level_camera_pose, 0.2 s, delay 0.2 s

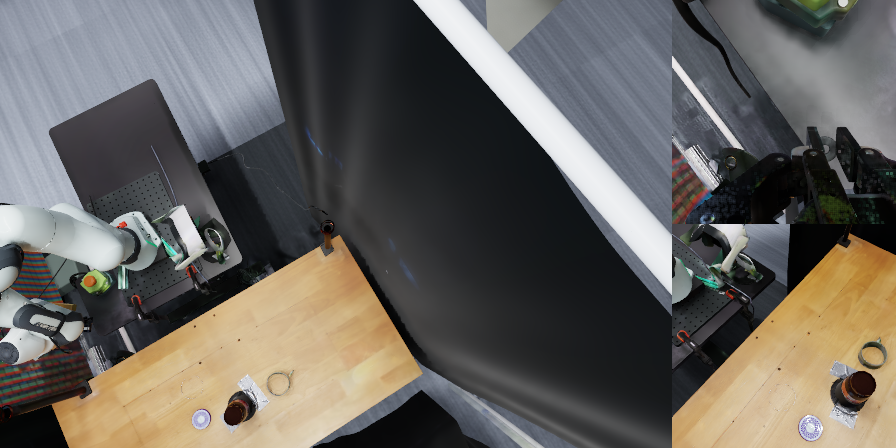R -902 1497 -21, 2 97 25, 100 0 -9, 18. Camera 1539, 0 98 22, 100 0 0
R274874245502597525600500491018

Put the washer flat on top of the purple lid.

R286868235502597524600500491000
